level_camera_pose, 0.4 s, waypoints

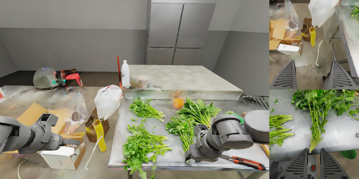R 299 591 297, 4 97 24, 99 -1 -13, 42. L -343 519 337, -1 87 50, 100 1 0, 119. Base. Camera 636, 1 51 86, 100 -1 0
R575648324504597524599499487042 L414630334499587550600501500119 B500500500

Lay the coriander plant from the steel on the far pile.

R574647327504596526599499488044
